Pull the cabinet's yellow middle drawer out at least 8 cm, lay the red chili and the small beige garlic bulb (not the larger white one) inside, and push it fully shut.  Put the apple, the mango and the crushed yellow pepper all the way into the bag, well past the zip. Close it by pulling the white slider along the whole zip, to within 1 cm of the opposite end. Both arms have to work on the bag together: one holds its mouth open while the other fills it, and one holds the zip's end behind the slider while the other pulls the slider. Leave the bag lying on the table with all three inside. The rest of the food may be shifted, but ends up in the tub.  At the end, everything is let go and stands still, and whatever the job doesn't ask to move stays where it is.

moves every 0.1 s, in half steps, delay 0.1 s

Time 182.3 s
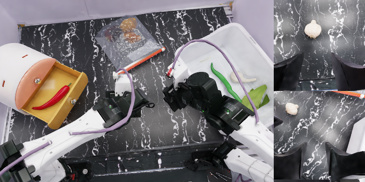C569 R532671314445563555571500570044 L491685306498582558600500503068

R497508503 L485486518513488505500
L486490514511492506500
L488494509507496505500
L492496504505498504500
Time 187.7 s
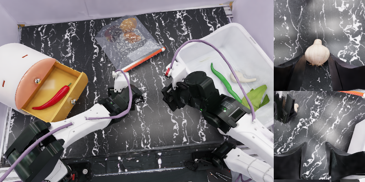C569 R532672315445564554570501571044 L487705319497578563600502503052

L492386493
L480352497509492499490
L463340495513484500490
L429342492519468507490
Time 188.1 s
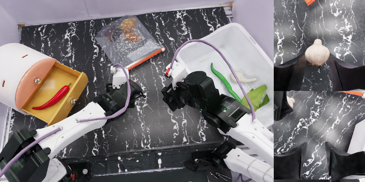C569 R532672315445564554570501571044 L487692319498577564600501503052

L399346492526454511490
L379346495531444515490
L367344497535438515490
L359354503537432515490
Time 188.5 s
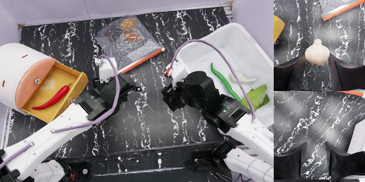C569 R532672315445564554570501571044 L478670319486570570598501519052

L350370504536428517490
L349404508526424518490
L353430507518422515490
L360462512512420515490
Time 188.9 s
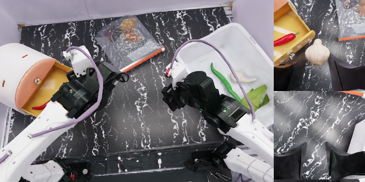C569 R532672315445564554570501571044 L460654322460558571587501549052

L366492512505422515490
L378506510504428514490
L389504507506434513490
L414490503509448512490
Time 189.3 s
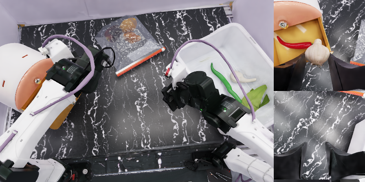C569 R532672315445564554570501571044 L441655326435557550564505577052

L432482501509458510490
L455478497509474510490
L469474493507484511490
L480474491507492511490
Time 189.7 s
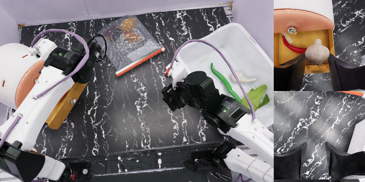C569 R532672315445564554570501571044 L433657327426556538548504588052

L484474492507494511490
L483474494505494510490
L484474492505494510490
L487476493503496510490
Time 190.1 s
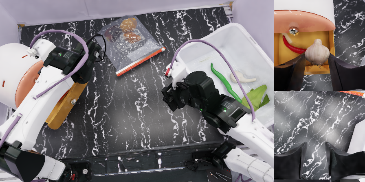C569 R532672315445564554570501571044 L433656327425555537546503589052

L491484497504498508490
L494492498
hold
hold
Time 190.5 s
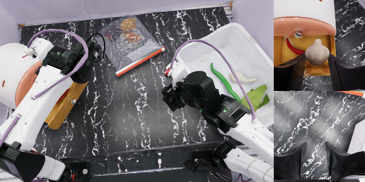C569 R532672315445564554570501571044 L431654327422551537545503589052

hold
hold
L491516490
L481530483
L473544475499498497490
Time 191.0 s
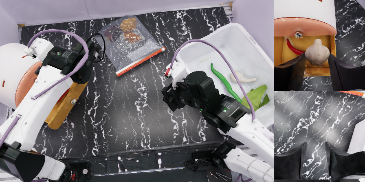C569 R532672315445564554570501571044 L430655326422551537545504589052

L468542478
L472540490506500496490
L475544498504502495490
L482542508504502495490
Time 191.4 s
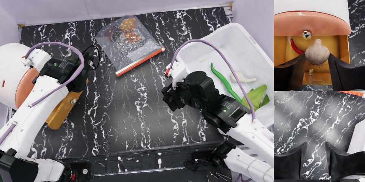C569 R532672315445564554570501571044 L425661321421550534543506590052

L486540516504502495490
L488540521504504495490
L489540519502504494490
L488540521502504494490
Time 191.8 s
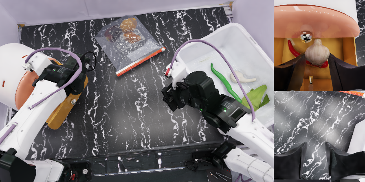C569 R532672315445564554570501571044 L422667322420550534542505591052

L488538521504504495490
L491542520502506494490
L491544520502506494490
L496532518503506492490
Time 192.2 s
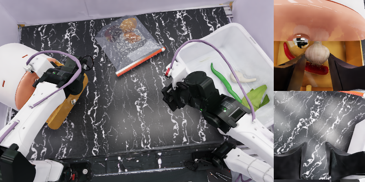C569 R532672315445564554570501571044 L419673324420549534542505591052

L501520515503506492490
L506512513503506492514
L507512509501504492506
L507512505499504491500
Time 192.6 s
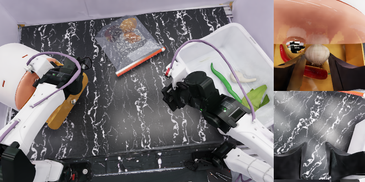C569 R532672315445564554570501571044 L418674325420548535542504591057

L506514502498504493500
L506512502498504493500
L504510501498504495500
L504504501
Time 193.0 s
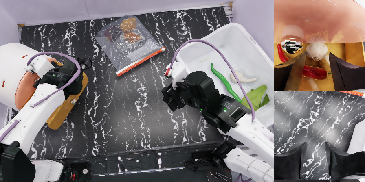C569 R532672315445564554570501571044 L418676326421550536543504590058

L502500501501500498508
L501498498501500498508
L499496497502500501506
L499496497
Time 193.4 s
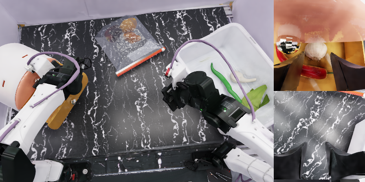C569 R532672315445564554570501571044 L419676326423552536544503590065

hold
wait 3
R471500492504496506500 L506482496
R441500486507492509500 L515466488
R395502473511486517500 L523448483
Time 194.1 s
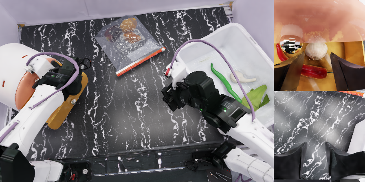C569 R531672315444563554570501572044 L419676325423552536544503590065

R362508466513482522500 L528432482
R348518467515484522500 L534412476
R348520469517488525500 L534400463
R346512473518490528500 L536382460501502504500
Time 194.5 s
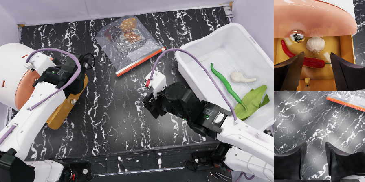C569 R510672308432555549559501581044 L424668324424553538546502589065

R344504474518490532500 L534376457500510506500
R343498476520488533500 L525366460499526510500
R339486475521488535500 L515356463500540513500
R332470478523484542500 L482348466500542513500
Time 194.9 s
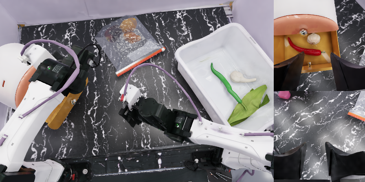C569 R488678301424547545551501586044 L432650321429553546553498585065

R326460481526482545500 L457344472499538515500
R348464492521488537500 L433358480496532511500
R370470500516494527500 L420376491492526510500
R398472512513498517500 L426398499491526507500
